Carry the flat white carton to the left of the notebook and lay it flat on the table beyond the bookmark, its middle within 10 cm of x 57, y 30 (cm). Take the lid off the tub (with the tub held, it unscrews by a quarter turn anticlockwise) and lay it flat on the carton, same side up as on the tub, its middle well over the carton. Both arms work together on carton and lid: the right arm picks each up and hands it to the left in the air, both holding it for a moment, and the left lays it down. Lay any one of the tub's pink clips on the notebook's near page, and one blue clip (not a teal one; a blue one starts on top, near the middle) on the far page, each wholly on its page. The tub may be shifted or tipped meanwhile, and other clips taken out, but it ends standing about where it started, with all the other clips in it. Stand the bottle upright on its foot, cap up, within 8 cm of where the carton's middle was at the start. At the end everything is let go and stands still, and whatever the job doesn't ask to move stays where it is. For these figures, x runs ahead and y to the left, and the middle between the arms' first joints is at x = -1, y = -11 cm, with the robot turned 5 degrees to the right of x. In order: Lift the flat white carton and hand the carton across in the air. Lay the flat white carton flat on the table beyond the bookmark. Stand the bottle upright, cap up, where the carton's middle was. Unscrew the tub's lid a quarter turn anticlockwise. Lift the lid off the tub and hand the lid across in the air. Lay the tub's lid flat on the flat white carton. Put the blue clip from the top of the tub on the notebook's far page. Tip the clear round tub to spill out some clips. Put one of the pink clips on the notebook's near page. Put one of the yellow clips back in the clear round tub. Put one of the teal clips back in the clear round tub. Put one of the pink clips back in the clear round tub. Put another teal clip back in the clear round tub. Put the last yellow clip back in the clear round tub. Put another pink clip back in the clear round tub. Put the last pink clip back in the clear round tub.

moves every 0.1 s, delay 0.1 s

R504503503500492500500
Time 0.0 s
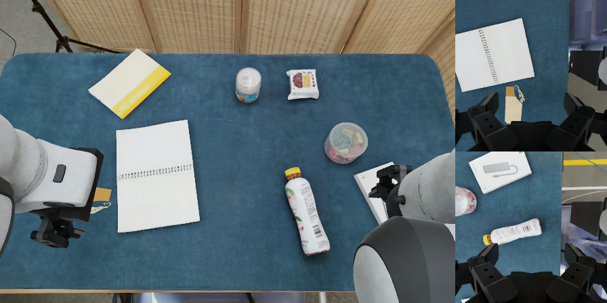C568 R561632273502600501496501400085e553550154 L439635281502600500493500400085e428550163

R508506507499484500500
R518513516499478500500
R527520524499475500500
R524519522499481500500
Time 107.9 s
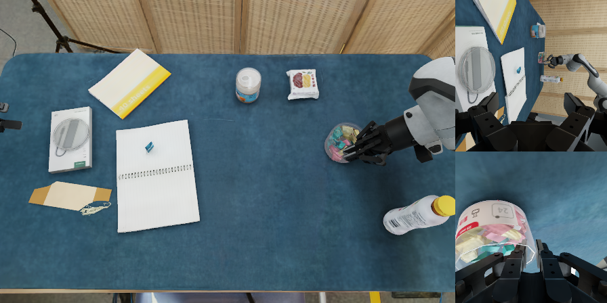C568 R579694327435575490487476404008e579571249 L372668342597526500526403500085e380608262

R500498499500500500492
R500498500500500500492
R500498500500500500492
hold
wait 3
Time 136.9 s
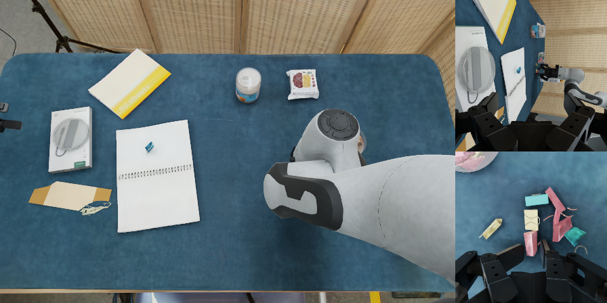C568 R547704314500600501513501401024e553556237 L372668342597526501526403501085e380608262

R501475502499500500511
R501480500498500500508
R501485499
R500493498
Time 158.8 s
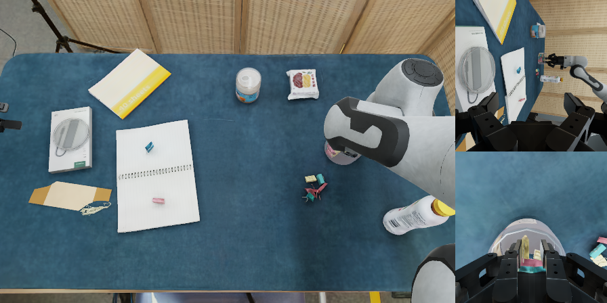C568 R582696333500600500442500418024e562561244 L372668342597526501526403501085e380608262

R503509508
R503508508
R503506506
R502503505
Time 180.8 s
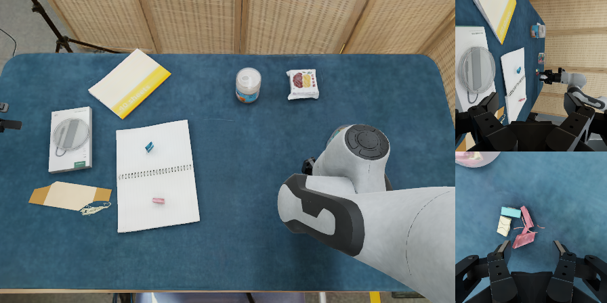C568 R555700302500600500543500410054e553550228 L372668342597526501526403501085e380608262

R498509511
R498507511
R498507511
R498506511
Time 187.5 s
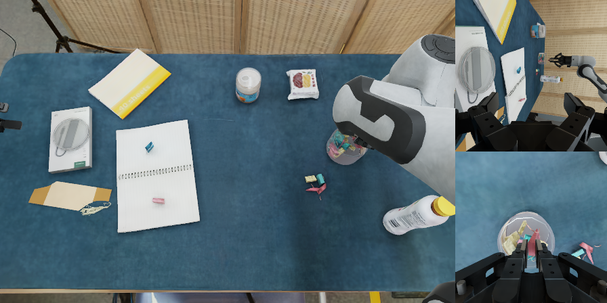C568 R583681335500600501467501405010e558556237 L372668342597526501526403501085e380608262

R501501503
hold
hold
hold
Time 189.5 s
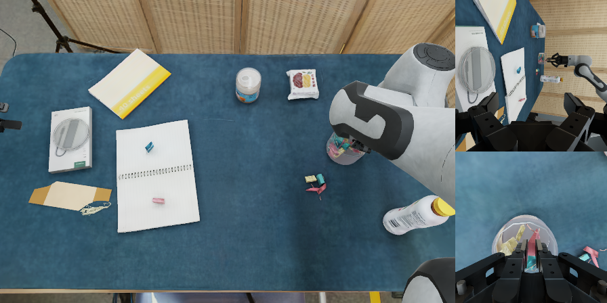C568 R584689333500600498465498406010e558559241 L372668342597526501526403501085e380608262

R500513503
R500513503
R500514503
R501513503502498500514
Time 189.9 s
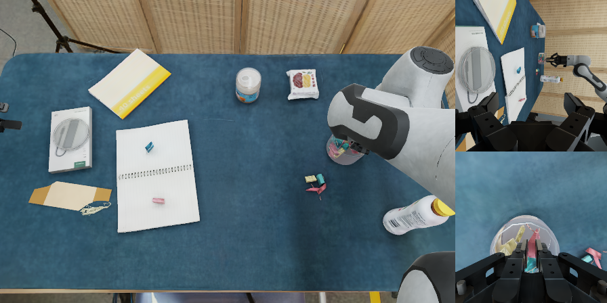C568 R583690333500600498465498406010e558560242 L372668342597526501526403501085e380608262

R501511503502498500510
R501509503502498500510
R501506504502498500500
R501505504503498500500
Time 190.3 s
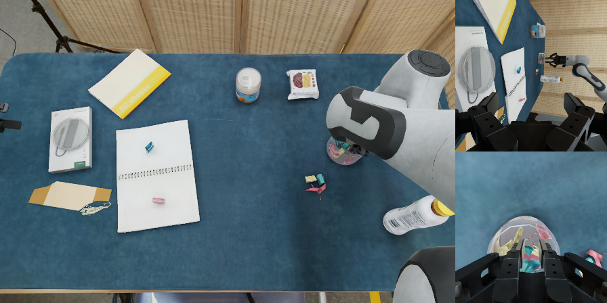C568 R584692333500600498465498406020e558560243 L372668342597526501526403501085e380608262

R500505504502498500500
R500504502
R500502500
hold
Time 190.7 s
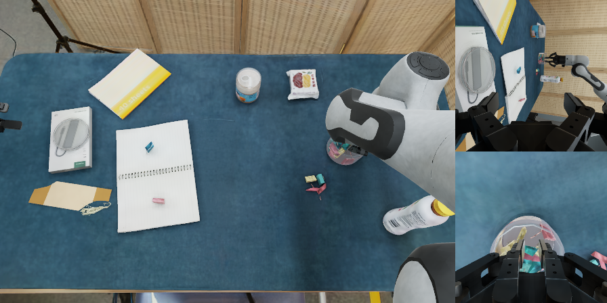C568 R584693334500600500466500406020e558561243 L372668342597526501526403501085e380608262

hold
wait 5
R498478498
R497458497
R491452492500508500500
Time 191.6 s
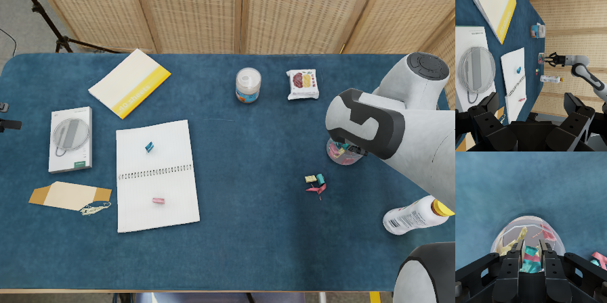C568 R584691335500600501466501406020e558559242 L372668342597526501526403501085e380608262

R486452484499516500500
R481463475498523500500
R477474468497527499500
R474485464496529498500
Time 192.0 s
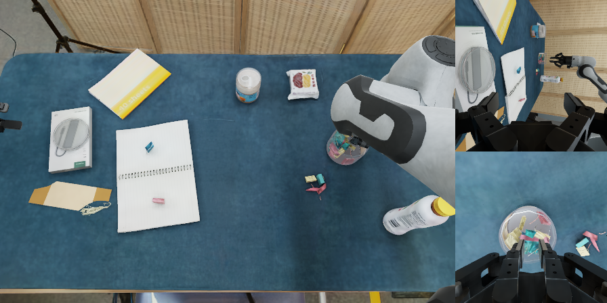C568 R579680333498600503451501413020e558554235 L372668342597526501526403501085e380608262

R473490463496529498500
R474494464497530498512
R477496466498530497512
R480499469498530497509
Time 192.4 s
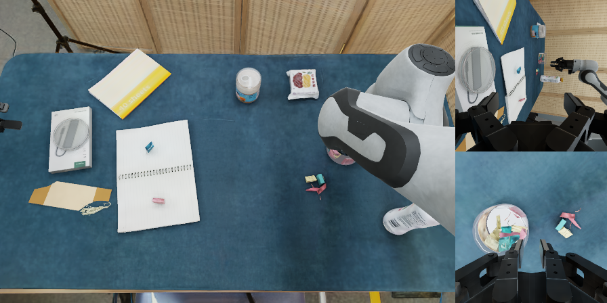C568 R570679325497600500428498430031e555551229 L372668342597526501526403501085e380608262

R482502471499530497500
R485506475499530497500
R488510478500530497500
R491516482500528496500
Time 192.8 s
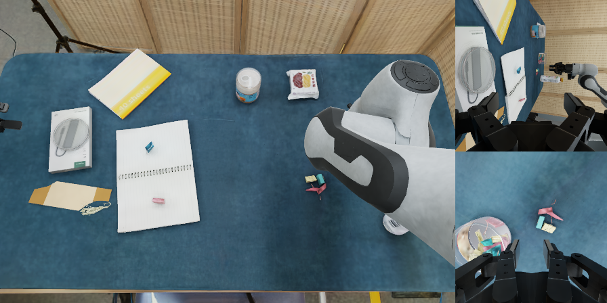C568 R564681318497600500411497454032e554549225 L372668342597526501526403501085e380608262

R493521485500526497500
R496529489500518497500
R499533494499512497500
R501533498499507498500
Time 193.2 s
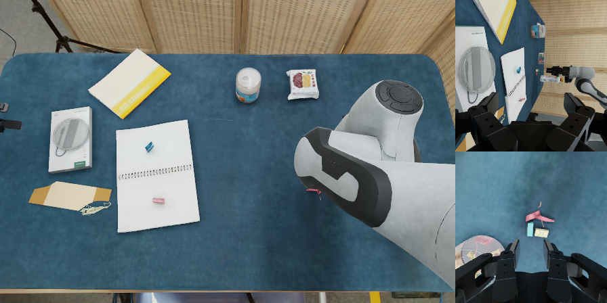C568 R562687314498600500404499471032e553550226 L372668342597526501526403501085e380608262

R501531501499505498500
R500528503500503498500
R498520504
R498517504
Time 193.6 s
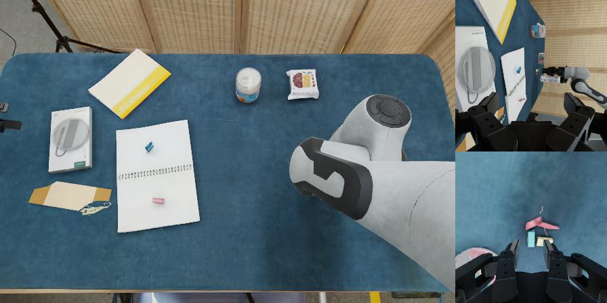C568 R562695313500600500403500474032e551552231 L372668342597526501526403501085e380608262

R498514504
R498513504
R499510504
R499511504
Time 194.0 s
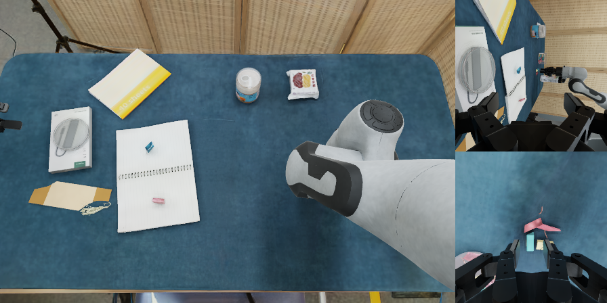C568 R562698313500600500403500474032e551554233 L372668342597526501526403501085e380608262

R500511505
R500512505
R500512505
R501510505
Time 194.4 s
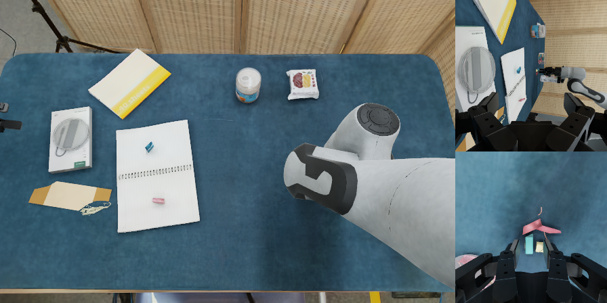C568 R562700313500600500403500475032e550554235 L372668342597526501526403501085e380608262

R501507505
R501505506
R501503506
R501503506
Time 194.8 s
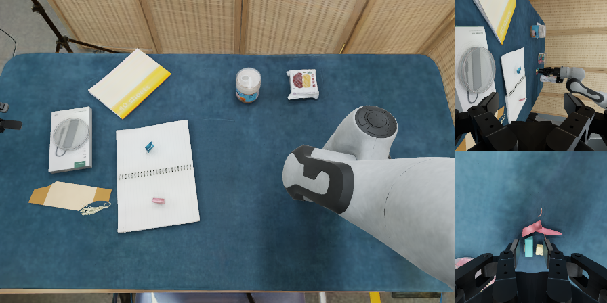C568 R562702313500600500403500475032e550555236 L372668342597526501526403501085e380608262

R501503506
R501503506
R501503505
R500502503
R500501502
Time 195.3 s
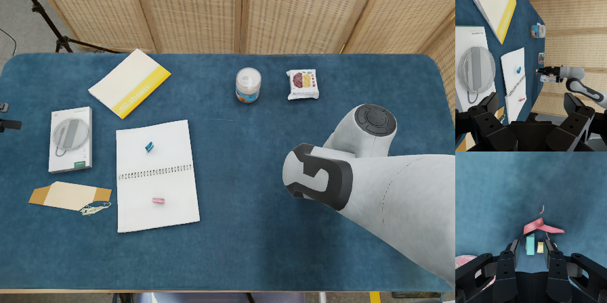C568 R562702314500600500403500475032e550556237 L372668342597526501526403501085e380608262

hold
hold
hold
hold
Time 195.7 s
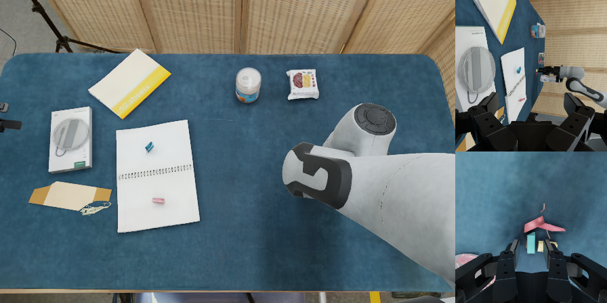C568 R562702315500600500403501475032e550556237 L372668342597526501526403501085e380608262

hold
R500501499
R500502499
R500502499499501500468
R500502499499500500468
R501502499499500500471
R505503500500501499481
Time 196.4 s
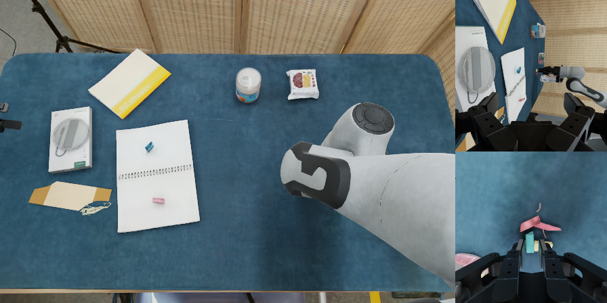C568 R561702315500600500403500474011e550556237 L372668342597526501526403501085e380608262

R505503498500501499489
R504503498500500499489
R504503498500500499489
R504503498
R504503498
R504503498
R504503498
R504503498
R504503498
R504492498
R504481498
R507461501500497499490
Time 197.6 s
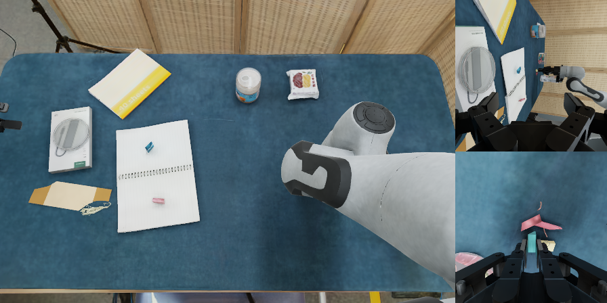C568 R561702315500600500403500475011e550555236 L372668342597526501526403501085e380608262

R510441505500494499490
R513430512500486500490
R515427517500480501490
R520439521500476501490
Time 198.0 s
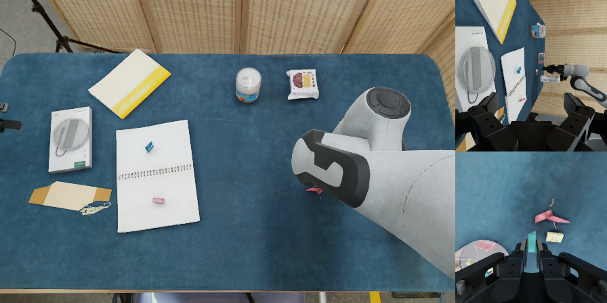C568 R566690319500600500406500466011e552553232 L372668342597526501526403501085e380608262

R526453524500474500490
R522469517499480499490
R524481519499479499490
R525488523498477499490
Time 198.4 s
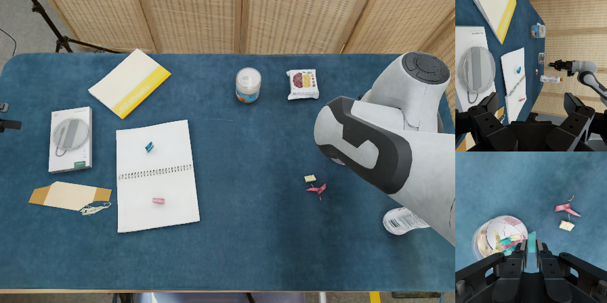C568 R574679326499600501415500447011e555552231 L372668342597526501526403501085e380608262

R526496527498474499490
R525501529498473499490
R517508524499479500490
R509513518499484500490
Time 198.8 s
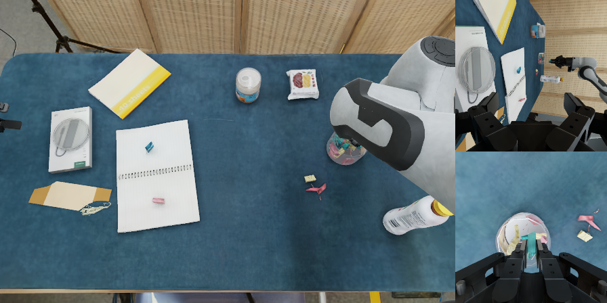C568 R583681333501600501430501428011e557555236 L372668342597526501526403501085e380608262

R502515510499491501490
R497515505500494501490
R496512503501497501490
R496508503
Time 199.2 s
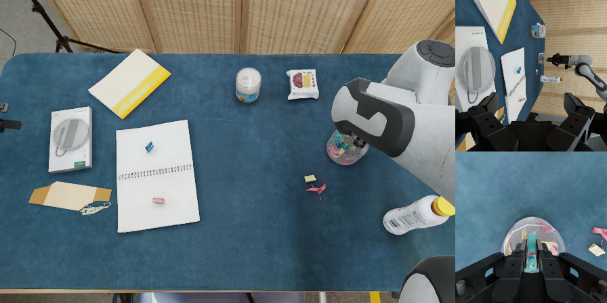C568 R585689334501600498435499424011e558559242 L372668342597526501526403501085e380608262

R496505503
R496499503
R496497503502499501490
R495496503503499501490
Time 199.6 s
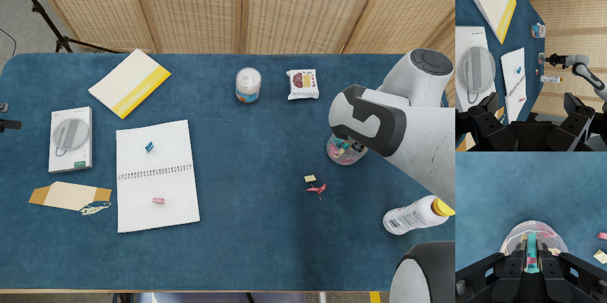C568 R586693334501600498436499423011e558561244 L372668342597526501526403501085e380608262

R495497503503499502490
R495499503503499502490
R495499502
R495496502
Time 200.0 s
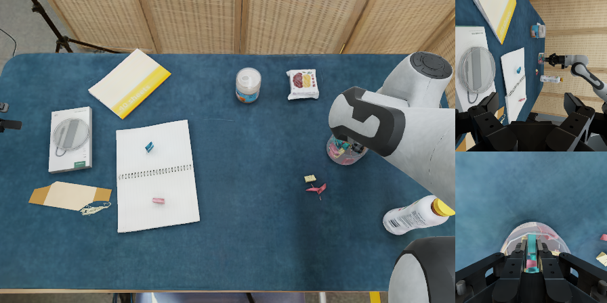C568 R586695334501600498436499423011e558562245 L372668342597526501526403501085e380608262

R494493502
R493491503
R493490503
R493489503
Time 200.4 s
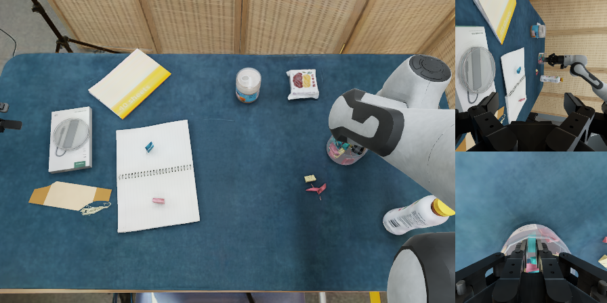C568 R586696334501600498436499423011e559562245 L372668342597526501526403501085e380608262

R494490502
R495490500
R497491499
R498494497
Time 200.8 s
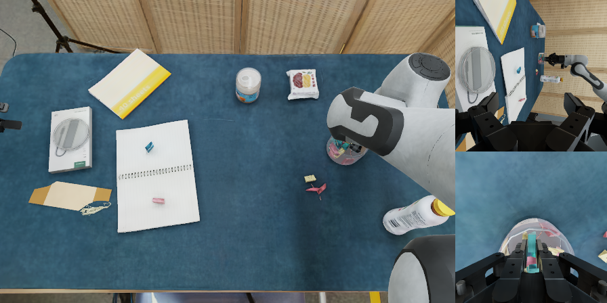C568 R585694335500600500436500423011e559562245 L372668342597526501526403501085e380608262

R499498495
R499501494
R499502495
R499502497
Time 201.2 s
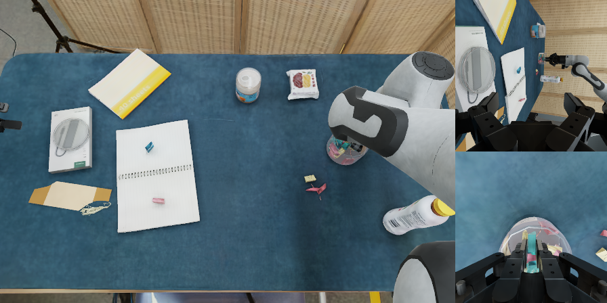C568 R585693334500600500436500423011e559561244 L372668342597526501526403501085e380608262

hold
hold
hold
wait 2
R501499501500500499514
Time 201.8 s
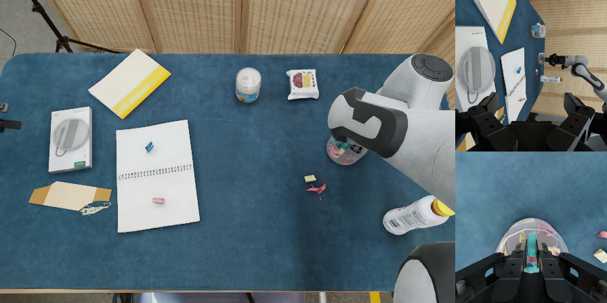C568 R585693334499600500436500423011e559561243 L372668342597526501526403501085e380608262

R501500501500500499513
R501500501500500499513
R501500501500500499505
hold
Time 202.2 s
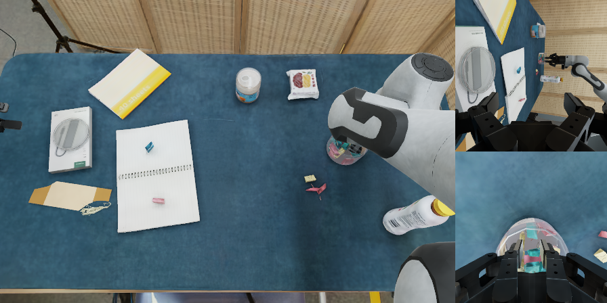C568 R585693334499600500436500423024e559561243 L372668342597526501526403501085e380608262

hold
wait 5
R500479500
R499459499
R487452491499508500500
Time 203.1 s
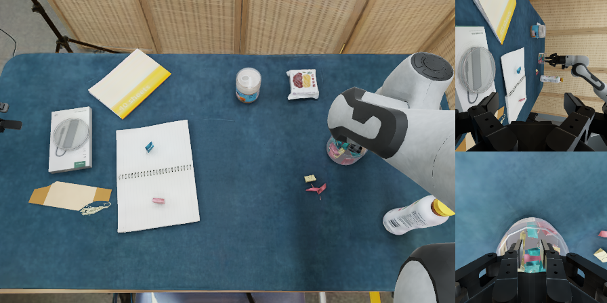C568 R585691335500600501437501422024e558559241 L372668342597526501526403501085e380608262

R474451481498517501500
R463464471498522501500
R457479464498523501500
R462490463498520500500
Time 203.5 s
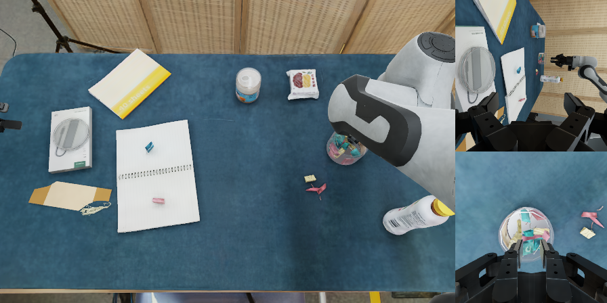C568 R576678333500600502425501434024e556554234 L372668342597526501526403501085e380608262

R463499462498521500520
R465503463498523500520
R472504469499520500517
R473509472500522500508
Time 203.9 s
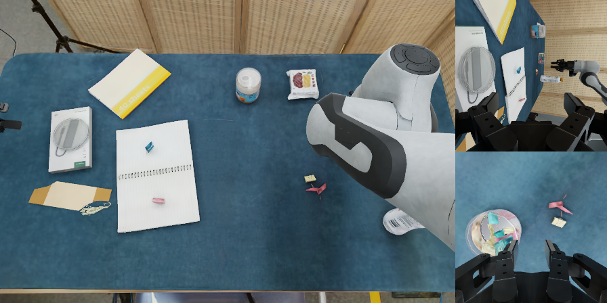C568 R565678324500600499413499450044e554550227 L372668342597526501526403501085e380608262

R473513473501524500500
R477524476501525499500
R480533478500524499500
R488540484500517500500
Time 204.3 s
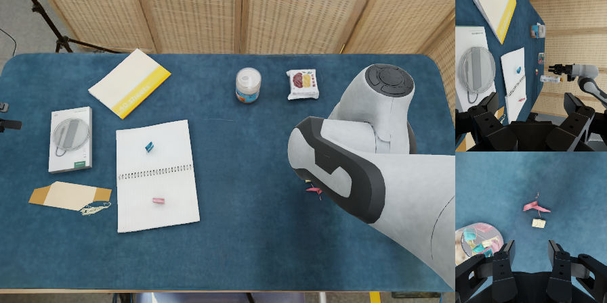C568 R557683317500600500404500471044e552549226 L372668342597526501526403501085e380608262

R495543491500511500500
R499539497500507500500
R499536500500505500500
R498531502500503501500
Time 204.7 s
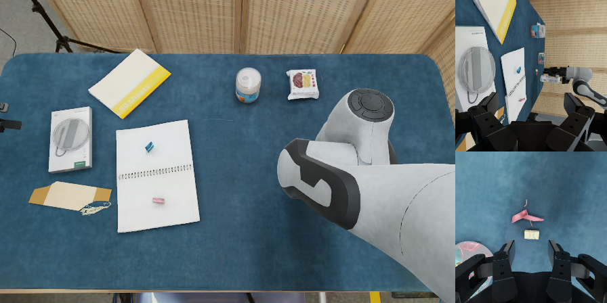C568 R556693314501600500403501478044e550551229 L372668342597526501526403501085e380608262

R496524503500503501500
R497521503
R498518503
R499517504
